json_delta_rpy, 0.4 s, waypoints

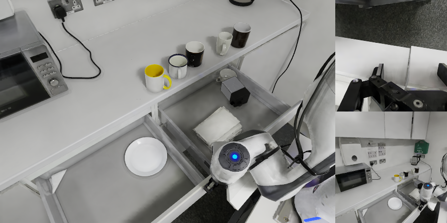R 320 147 -87, 5 -22 -97, 11 97 -21, 88. Camera 277 491 710, 39 -46 -80, -76 -65 0

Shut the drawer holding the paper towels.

{"arm": {"position": {"x": 62.8, "y": -13.4, "z": -3.6}, "rotation": {"roll": -0.4, "pitch": -5.5, "yaw": -0.7}}}
